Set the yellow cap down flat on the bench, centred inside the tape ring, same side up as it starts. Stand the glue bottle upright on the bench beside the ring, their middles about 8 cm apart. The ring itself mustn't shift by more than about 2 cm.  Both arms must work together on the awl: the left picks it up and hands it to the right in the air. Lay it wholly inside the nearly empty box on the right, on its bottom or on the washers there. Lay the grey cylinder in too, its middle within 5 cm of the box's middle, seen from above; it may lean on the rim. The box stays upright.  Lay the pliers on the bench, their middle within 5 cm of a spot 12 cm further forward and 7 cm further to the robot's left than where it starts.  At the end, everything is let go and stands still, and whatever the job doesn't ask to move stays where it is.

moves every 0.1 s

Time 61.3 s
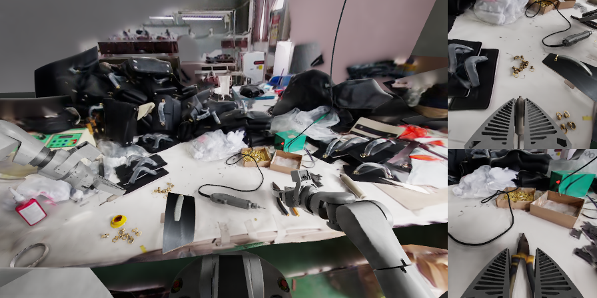C531 R558642399485557581598500518055e570602251 L403623379545583534570492429017e379538269 E500530

R499502499500500500513 L527485512501495489500
R499502499 L528486513501495489500
R500501499 L530484515502494488500
L529486513502495489500e501508500
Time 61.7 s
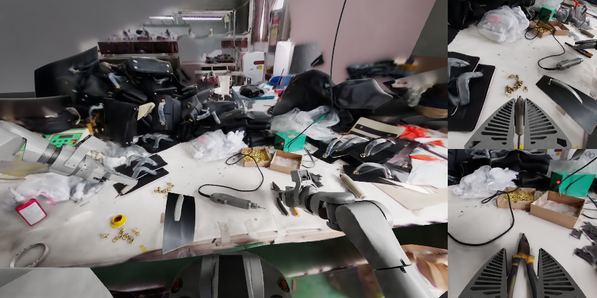C531 R558642399485557581598501518062e570603251 L415616385555574540573482434017e380542270 E500530

R500493499 L530491511501495489500e502509501
R500485499 L531492512501495489500
R501482500 L531492512501495489500
R494476501502499502500 L532494513501495489500
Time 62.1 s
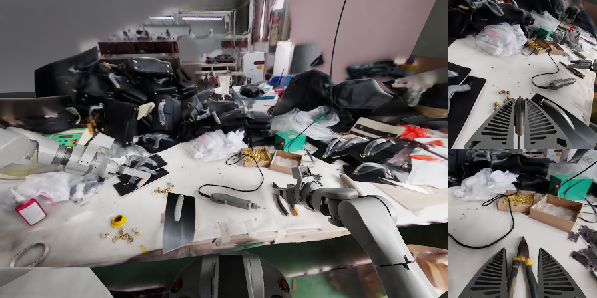C531 R558637399485557581598500518062e570602252 L427612390562564545574471439017e381548270 E500530

R487472501503498503500 L534494513501495489500
R484471501503498504500 L534495513501495489500
R476476501504497506495 L534495513501495488500
R469480501506497508495 L536496513501495488500
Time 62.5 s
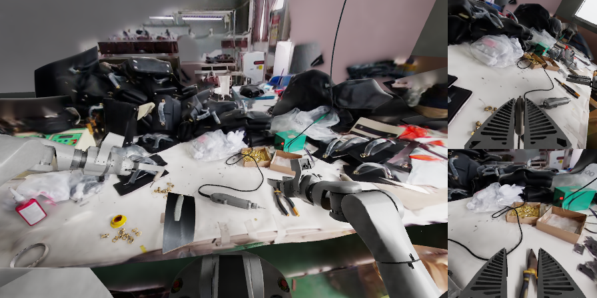C531 R552626400479551583598505521059e569603252 L440609395568553551573461443017e385557270 E500530

R466483500506496509500 L536496513500495488500
R462488498506495510494e494500486 L536496513500495488500
R462488498506496510495 L536495514501495488500
R463490498506496509500 L536494513502495488500
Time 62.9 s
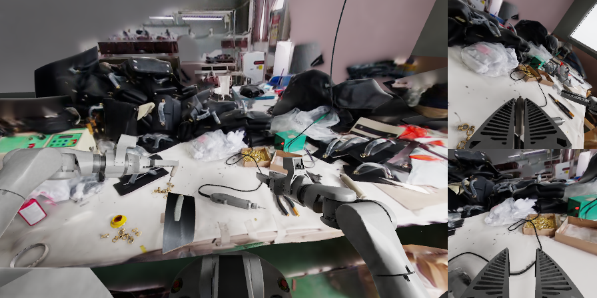C531 R538620400469540586595514527051e565603247 L453607401572541557569450448017e391569271 E500530

R463490498506496510495 L536495513501495488500
R463490498506496510495 L536495513501495488500
R463490498506496510500 L536494514501495488500
R463489498506495510495 L536493514502495488500
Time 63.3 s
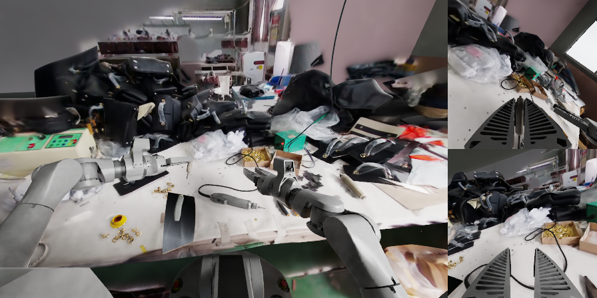C531 R524615400460527587591523535045e561603243 L467605406573529562564440452017e400579271 E500530

R463489498506496510495 L535491515502494488500
R464489499506496509500 L534492515502494488500
R467490499506496509495 L533492514502495489500
R473491499505497508495 L529494512501496490500
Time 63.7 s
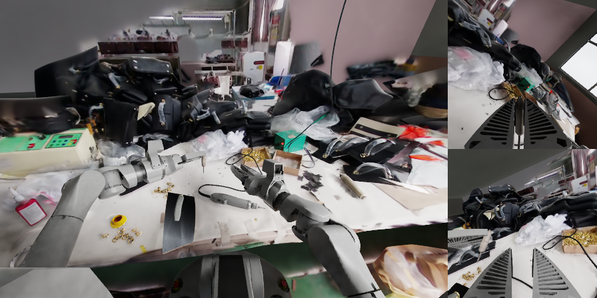C531 R510610400453514587586531542038e557602242 L479602411572516568558432455017e410588271 E500530

R477492499504498506500 L524496510501496492500
R480494499503498505500 L518498509501497493500
R485495500503498504500 L514499507500498495500
R488495500502498504500 L511499506500498496500
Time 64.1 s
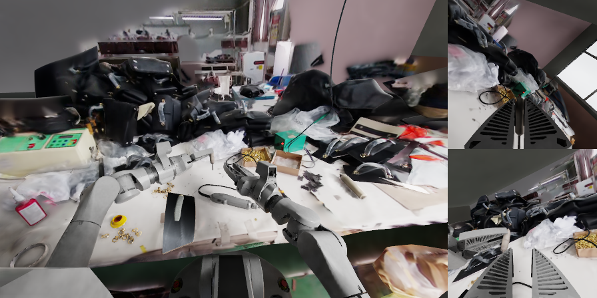C531 R504608400450508586582534545036e555602241 L486601414571510570553428456017e417592272 E500530

R490494501502499503500 L510498506501498497500
R490494500502499503500 L508499505501498497500
R491495500502499502500 L507501504500498498500
R491496501502499502500 L507502504499498498500
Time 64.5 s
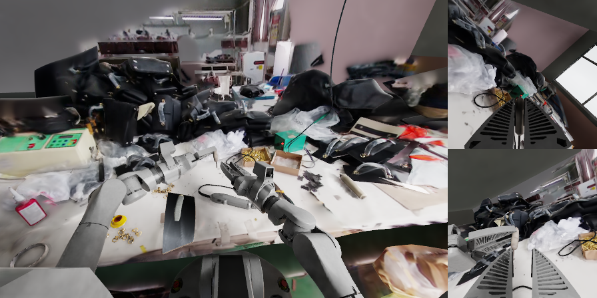C531 R500607399449504586581536547036e553602242 L489600415570506572551426457017e420593272 E500530

R491495501502499502500 L507501504500498498500
R493495501 L506500504
R496496500 L503501502
R498498500 L501503502
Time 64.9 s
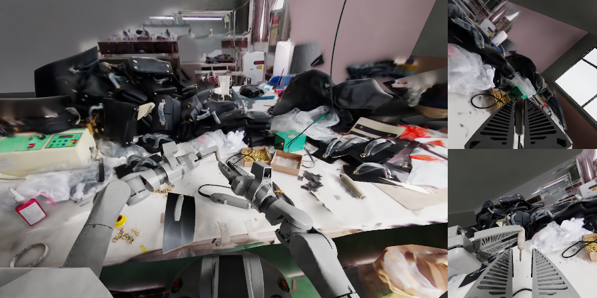C531 R499606400448503585580536548036e553602242 L491599416569505572550425457017e421594272 E500530

R498498500 L500503502
R498498500 L500503502
R499498500 L500503502
L500503502
L500502501
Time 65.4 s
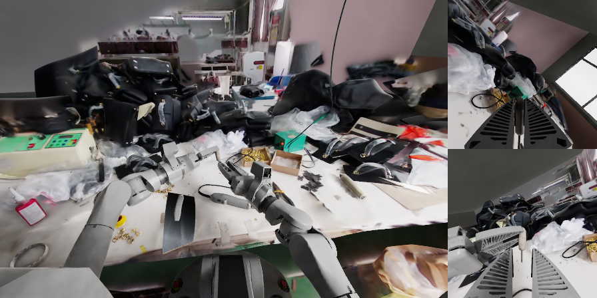C531 R498606400448502585580536548036e552602242 L491600416569505572551425457017e422594272 E500530

hold
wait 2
R495500508
R491501514
R492500513
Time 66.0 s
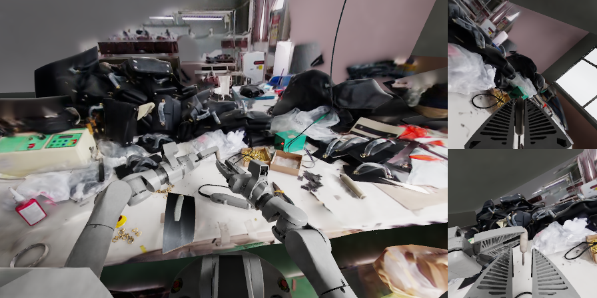C531 R496606402447502585580536548036e551602245 L491600416569505573551425457017e422594272 E500530

R495499511
R496500510
R496500510
R497500508
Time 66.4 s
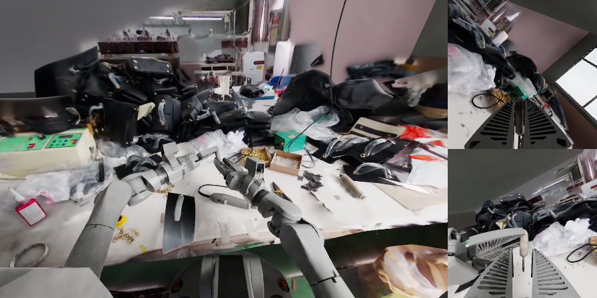C531 R494606406447502585580536548036e550602249 L491600416569505573551425457017e422594272 E500530

R498500506
R498501506
R497501507
R497500507
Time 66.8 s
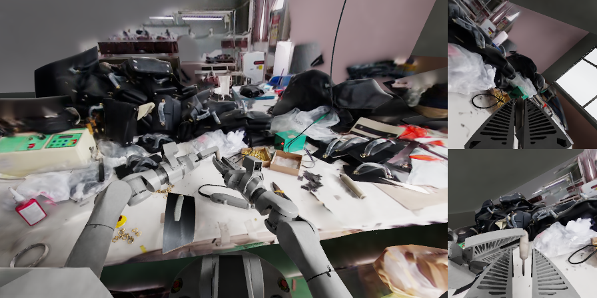C531 R492606408447502585580536548036e549601251 L491600416569505573551425457017e422594272 E500530

R499500505500500501495
R500500502500500501495
R501500501500500500489
R501499500500500500489
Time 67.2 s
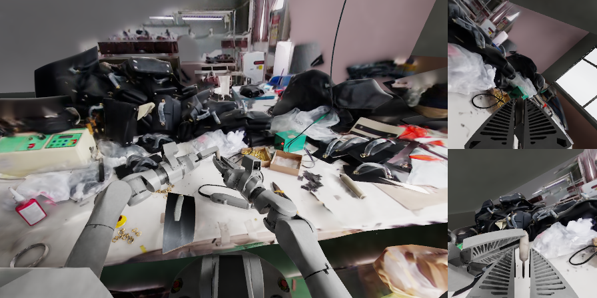C531 R492606409447502585580536548025e549601252 L491600416569505573551425457017e422594272 E500530

R501500500500500500489
R501500500500500500489
R500500499500500500489
R499500499500500500492
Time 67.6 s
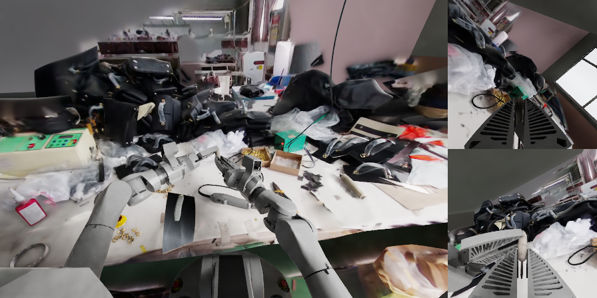C531 R493606409448502585580536548016e549601252 L491600416569505573551425457017e422594272 E500530

R499500499500500500495
R499500499500500500495
R499500499500500500505
hold
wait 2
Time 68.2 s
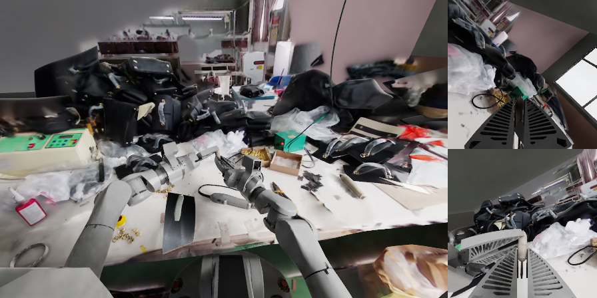C531 R493606410448502585580536548016e549601252 L491600417569505573551425457017e422594272 E500530

L499500500500500499519
L499500499500500499519
L499499499500500499513
R502502500 L499498499
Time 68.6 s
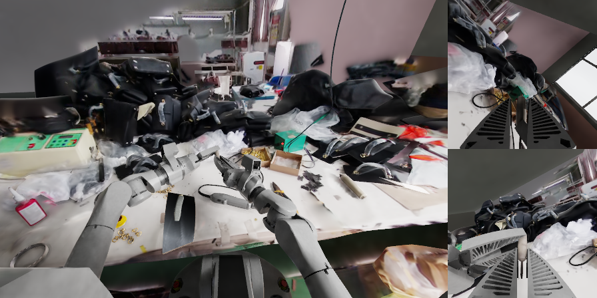C531 R492606409448502585580536548016e549601252 L491600416569505573551425457033e421594271 E500530

R502501500 L490497491
L481496483
R509502504498502499500 L474499477499501503500
R517503507497504498500 L472502476498502506500
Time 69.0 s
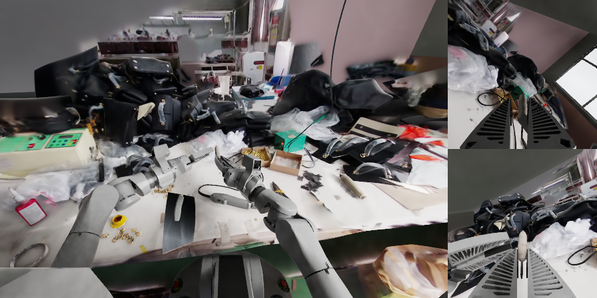C531 R494606410449503586581536547016e549601252 L483600411568507573552426458034e417594266 E500530

R521504508496505497500 L470503476498502508500
R527505511494507495500 L470506478498502510507
R534506514493508494500 L470508479497502511507
R536503515493509494500 L470508480497502512500
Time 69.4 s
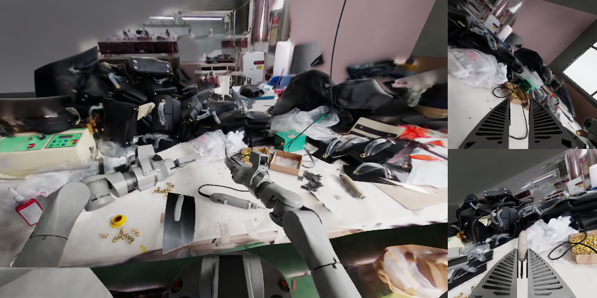C531 R505609414458514590587534535016e549601254 L471602403568518571561432459039e409590260 E500530

R523499511496506496500 L481505487498501508500
R522499511496506496500 L482505487498501508500
R531502514495508495500 L477506484497502509500
R536500516494509494500 L471507482497502511500
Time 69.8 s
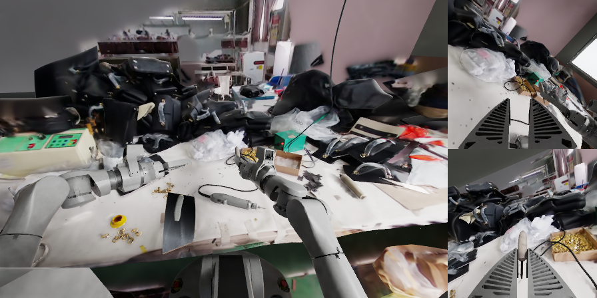C531 R516611418468523592592530524016e548601257 L461605398566529569569439460039e402585258 E500530

R524499512496506496500 L481505487498502508500
R524498512496506496500 L482505487498502508507
R532501514494508494500 L476506484497502510507
R537500516494509494500 L471507482497502512505e475473491
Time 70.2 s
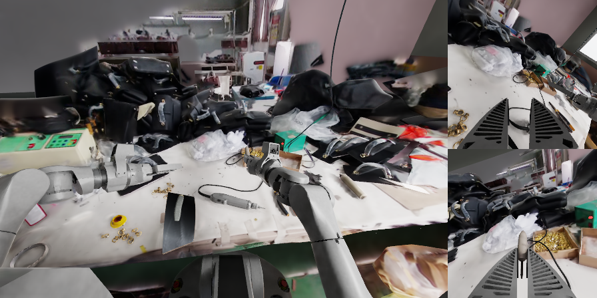C531 R527613423479533592596525513016e547600263 L453607392563540567575447461044e396579255 E500530

R524497512496506496500 L481506487498502509500e479476493
R524498512496506496500 L479505488498501509505
R531501514494508495500 L474505486498502510500
R537501516494509494500 L471507482497502512500
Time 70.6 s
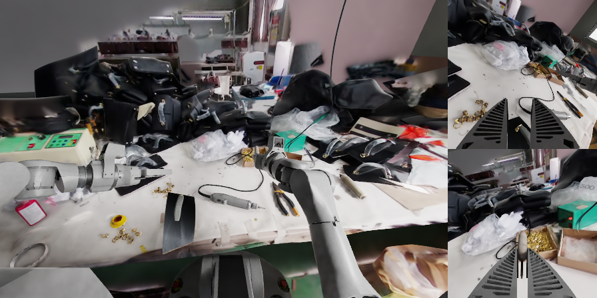C531 R538614427491540591598519502016e545598271 L443609387558550565581457461048e389570252 E500530

R524499512496506496500 L480506487497501509500
R524499512496506496500 L481506486497502509500e485473493
R531501514494508495500 L474508484497502510500e483467490
R536501516493509494500 L468508483498502512500
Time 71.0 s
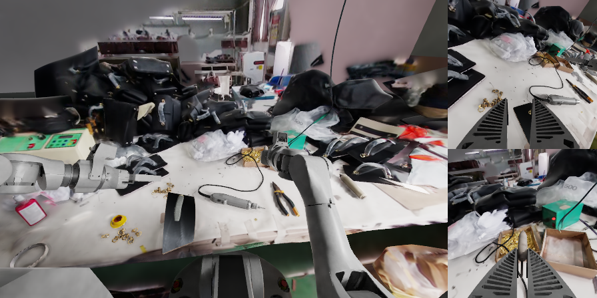C531 R549616432502548588599512491016e544594279 L433612382552560561586467461048e384561249 E500530

R523498512496506496500e504491522 L480506487498501508500
R524498512496506496500e505491522 L481508487498501508509
R532501513494507494500 L475511484497502510509e491474491
R536500516493508494500 L471514480497502512506e490470490
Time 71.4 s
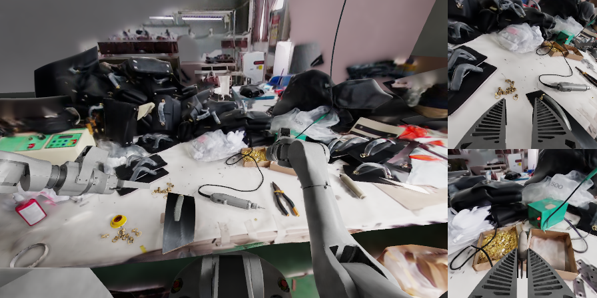C531 R560618437514554583598504481016e544590288 L423615377544568559589477460055e381553246 E500530

R525497512496506496500 L481510486498502508500
R523498512496506496500 L484513485497502507508
R530504512495508495500 L478514484498502509508
R535504515494509494500 L474516482498501510505
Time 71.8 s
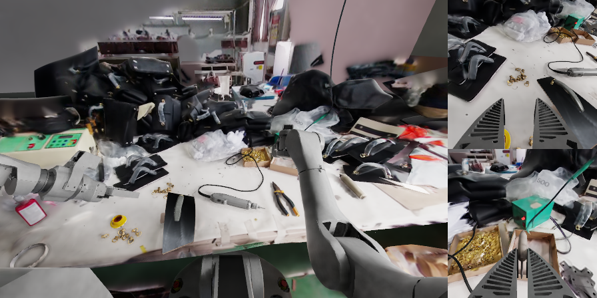C531 R572621441526559577596496471016e544584297 L414620371536574556591487460062e379547243 E500530

R524499512496506496500e506484522 L484513485498501506500
R522500512497505497500e508486520 L486513485498502505509
R526505512497505496500 L483513486498502506509
R525506512497505496500 L484514486498501506506
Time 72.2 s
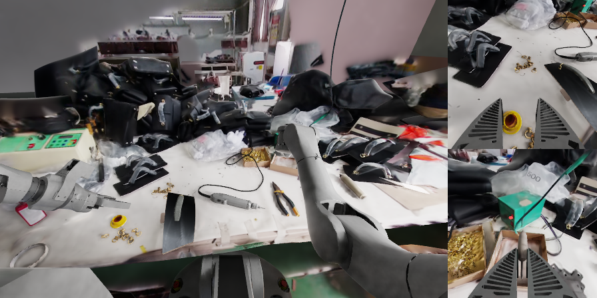C531 R580624445534562571593489465016e546579305 L406626365530579554591494459070e379545240 E500530

R523503510497505496500 L488511489499501505500
R518500508498504497500 L492508492499501503500
R514500507499503498500 L494507493499501502505
R512500505 L494505495500501502505
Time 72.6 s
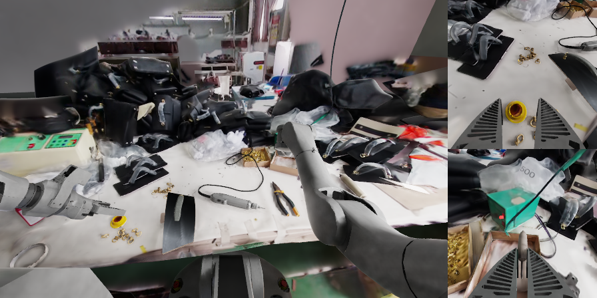C531 R585627447539563568591485462016e546574309 L403630362526581552591498458073e379544238 E500530

R511500504500502499500 L495504496500501502500
R510500504499502499500 L496503496
R509500504 L496502497500500501500
R510498504500502499500 L496502497500500502500
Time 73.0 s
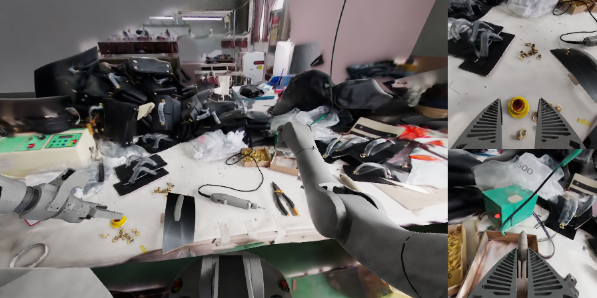C531 R588629448540563566590484460016e547572311 L401631361525582552591499457074e379543237 E500530

R510499503500502498500 L495503497
R507498503 L497502498
R505497502 Le499495501
R504495502 Le499495502
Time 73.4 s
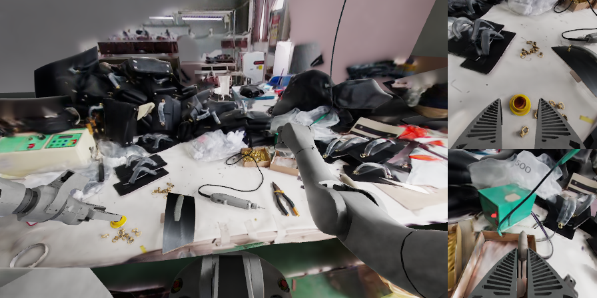C531 R589630448541563565590483460016e547571312 L400632360524582552590501457074e379543236 E500530

R504495502
R503495502
R503495501 L500498501
R502497501 L501498501
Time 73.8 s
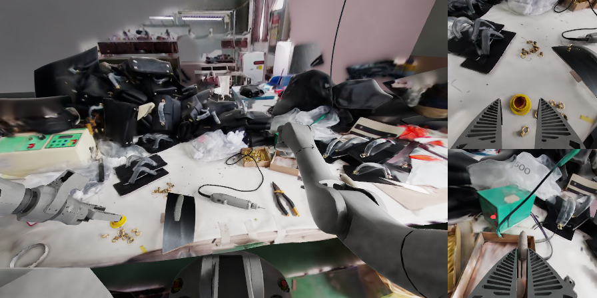C531 R590629449542563565590483459016e547571312 L400632360524582552590501457074e378542236 E500530

R502498500
hold
hold
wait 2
R500510500500500500507 L501507502499500500495
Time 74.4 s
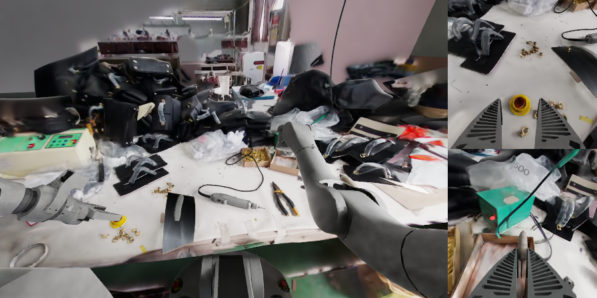C531 R590629449542563566590483459016e548571312 L400633360524582552590500457073e378542237 E500530

R501520500 L502515504499500500495
R500525499 L502517507500500500494
R499526499 L502515508501500500494
R499523498 L502511507501500500495
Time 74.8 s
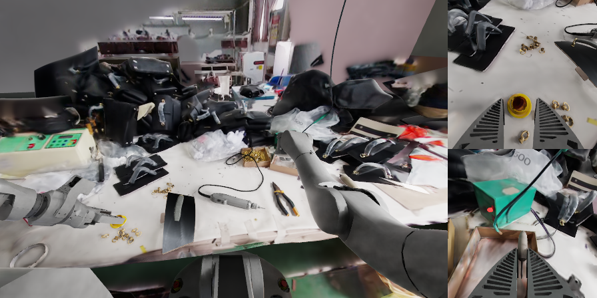C531 R591636449542562566589483459016e548571312 L401639362524582551590500457063e378543240 E500530

R499518498 L501508505501500500494
R499511498500500500514 L500504503500500500494
R498507498499500501508 L500502501500500501494
R498504499 L500500501500500501494
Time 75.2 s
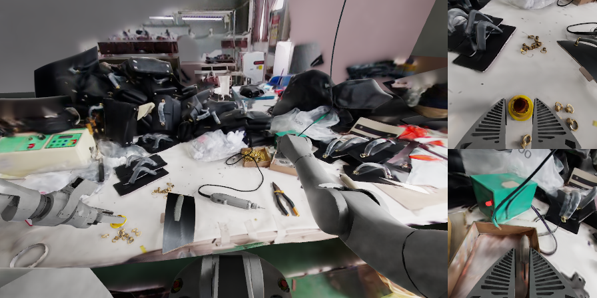C531 R591639449543563565589483458025e548571312 L401640363524582552591501457054e378544241 E500530

R498503499 L501501499500500500494
R498502500 L501501498500500500494
R498502499 L501501498500500500494
R498501500 L501501499499500500494
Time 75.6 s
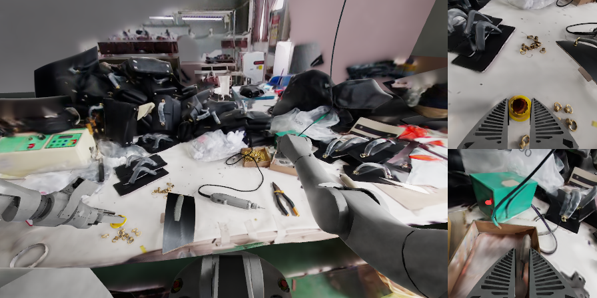C531 R591640449543563565589482459025e548571312 L401641363524582552590501457043e379544241 E500530

R498501500 L499500500500500500494
L499500500500500500494
L500500499500500500494
L500500500500500500494
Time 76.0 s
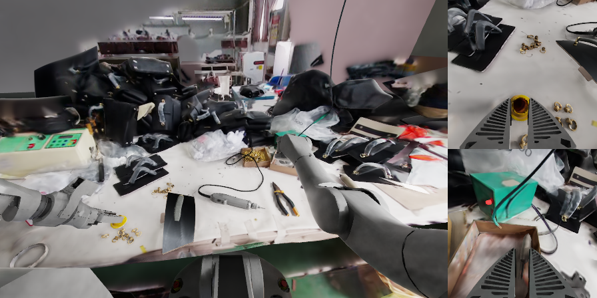C531 R591640449542563565589483459025e548571312 L401641363524582552590501457034e378544241 E500530

L499500500500500500494
L500500500500500500494
L500500500500500500495
L500500500500500500495
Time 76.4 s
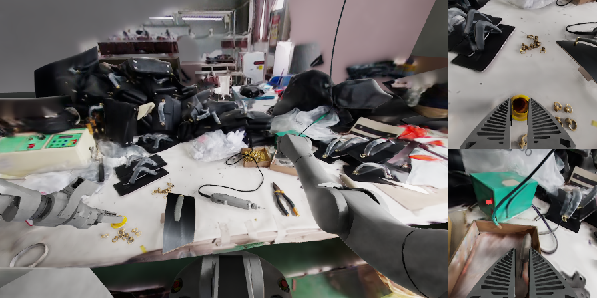C531 R591640449542563565589483459025e548571312 L401641363524582552590501457033e378544241 E500530

R500491500 L500495500500500500507
R500483500 L500490500
R500472500 L501486499
R500467500 L503485498
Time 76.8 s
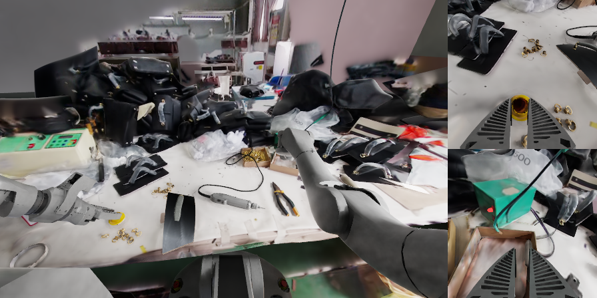C531 R591633449542564565590483459025e548571313 L400636364523582552591501458033e378543240 E500530

R500470500 L503487498
R500475500 L503489497
R501486500 L503494497
R501494501 L503499498
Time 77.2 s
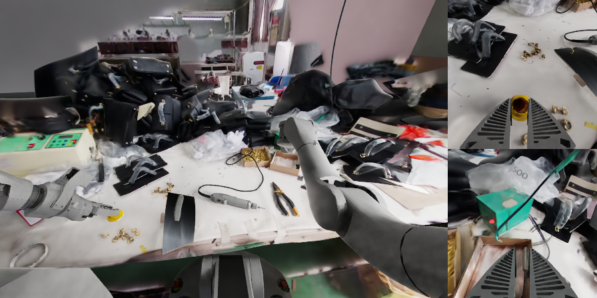C531 R590625449542563565590483459025e548570313 L400633364523582552591501458033e378542240 E500530

L503501498
L503500498
L503501498
L503501498
L502500499
